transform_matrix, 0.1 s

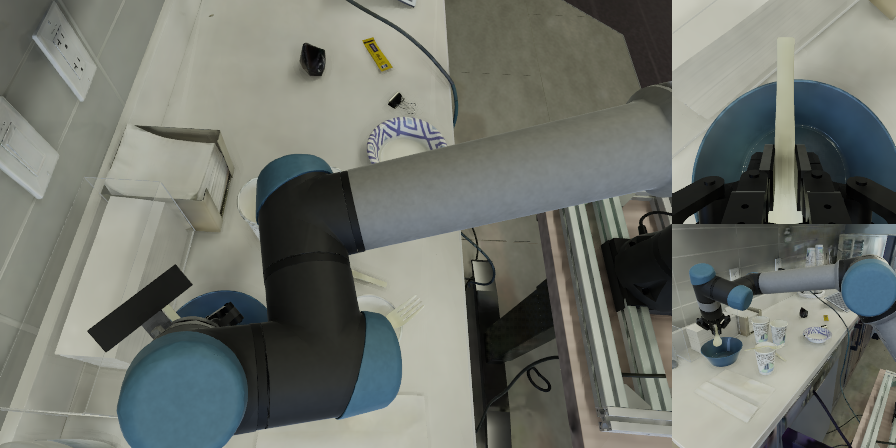R 777 226 140, 31 -30 -90, -68 -73 0, 11. Camera 591 331 685, 3 -46 -89, -100 -7 0
matrix: 0.659 -0.684 0.314 0.777 -0.615 -0.730 -0.298 0.226 0.433 0.003 -0.902 0.140; gripper: 0.011

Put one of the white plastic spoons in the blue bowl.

matrix: 0.659 -0.684 0.314 0.779 -0.615 -0.730 -0.298 0.226 0.433 0.003 -0.901 0.118; gripper: 0.000
